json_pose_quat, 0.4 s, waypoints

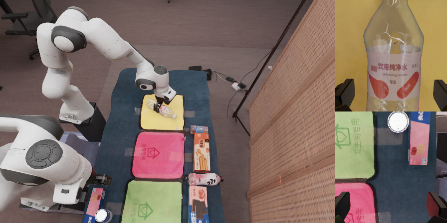R 332 -250 313, 1 2 -100, -100 1 -1, 85. L 536 288 62, -1 -1 -100, -49 -87 1, 85. Camera 617 -382 1024, -3 55 -83, 100 6 0
{"right": {"position": [0.332, -0.250, 0.313], "rotation": [0.010, -0.704, 0.710, 0.005], "gripper": 0.085}, "left": {"position": [0.536, 0.288, 0.062], "rotation": [0.005, 0.967, -0.255, -0.003], "gripper": 0.085}}

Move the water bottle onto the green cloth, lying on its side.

{"left": {"position": [0.537, 0.288, 0.032], "rotation": [0.003, 0.967, -0.255, -0.001]}}
